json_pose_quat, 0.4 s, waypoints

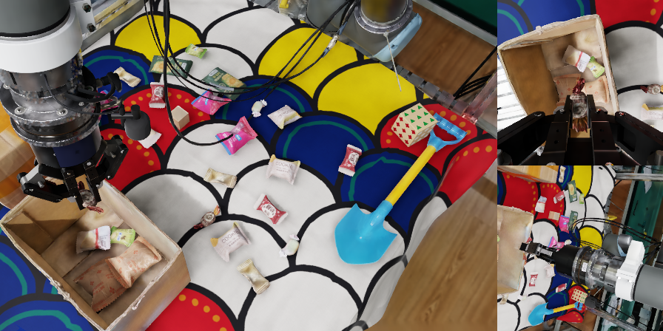R 711 11 204, 14 1 -99, -95 29 -13, 19. Camera 784 327 744, -41 -28 -87, -62 79 4
{"arm": {"position": [0.711, 0.011, 0.204], "rotation": [0.058, -0.594, 0.801, -0.040], "gripper": 0.019}}

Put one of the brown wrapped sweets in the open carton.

{"arm": {"position": [0.736, 0.015, 0.181], "gripper": 0.059}}
